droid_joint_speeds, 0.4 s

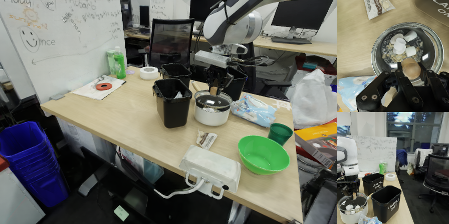R joints 25 36 -36 -100 27 128 62, 655 -77 141, 0 0 -100, 100 7 0, 37. Camera 262 527 484, 63 -54 -56, -64 -77 2

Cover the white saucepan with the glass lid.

[-0.02, 0.06, 0.02, 0.02, 0.03, 0.03, -0.02, 1.00]
